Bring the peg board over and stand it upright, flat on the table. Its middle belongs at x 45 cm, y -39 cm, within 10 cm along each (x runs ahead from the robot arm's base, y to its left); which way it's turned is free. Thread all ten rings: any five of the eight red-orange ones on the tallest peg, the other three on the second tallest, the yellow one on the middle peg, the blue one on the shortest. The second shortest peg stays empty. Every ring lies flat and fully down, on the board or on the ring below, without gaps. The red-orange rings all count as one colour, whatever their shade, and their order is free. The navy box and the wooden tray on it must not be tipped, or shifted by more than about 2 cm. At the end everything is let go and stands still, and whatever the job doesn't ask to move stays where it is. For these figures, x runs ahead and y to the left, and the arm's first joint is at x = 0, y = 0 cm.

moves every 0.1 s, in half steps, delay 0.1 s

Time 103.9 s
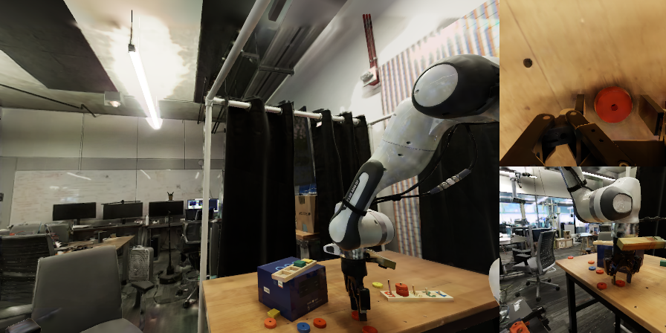C491 R585593424500600500490500401054e610454337

hold
hold
R499500498500500500460
R498500499500500500460
R498500499500500500460
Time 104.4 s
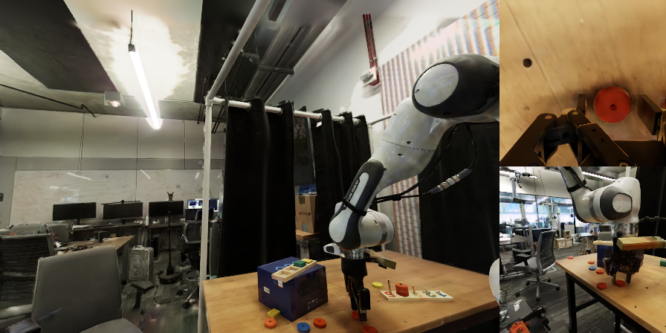C491 R585593424500600500490500401042e610454337

R500500500500500500460
R500500500500500500464
R500500500500500500464
R500500500500500500464
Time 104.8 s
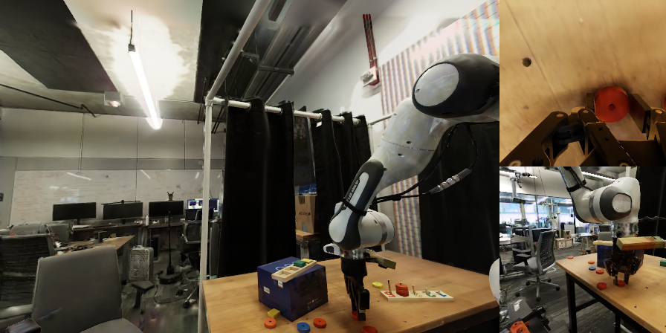C491 R585593424500600500490500401036e610454336

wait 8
R500490500
R500478500
R512456507
R524438512
R547436524
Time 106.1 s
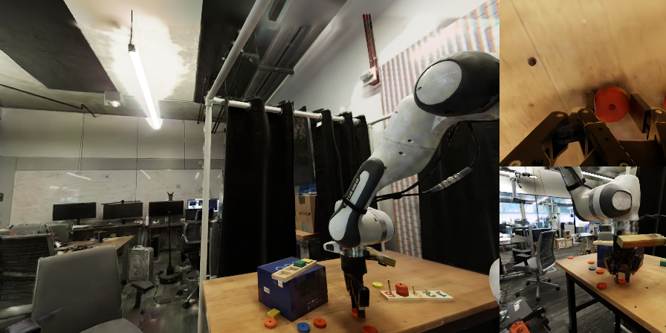C491 R586590425501600501489502401036e610453334

R563440536
R566452539495498504490
R573466543495496504490
R574472545493496504490
